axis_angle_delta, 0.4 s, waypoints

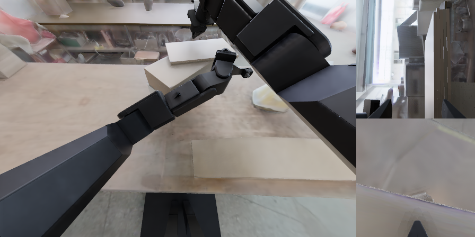R 807 -53 312, 45 21 -86, 41 -91 -1, 0. L 654 -166 299, 95 -30 0, 0 0 -100, 42. Base. Camera 218 24 526, 50 0 -86, 0 -100 0

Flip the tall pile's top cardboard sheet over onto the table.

right position: -0.5 -0.5 -1.7; rotation: 0.17 -0.43 -0.88 0.4
left position: -0.1 -0.3 -0.2; rotation: 0.76 0.51 -0.40 0.4
base: 0.0 0.0 0.0
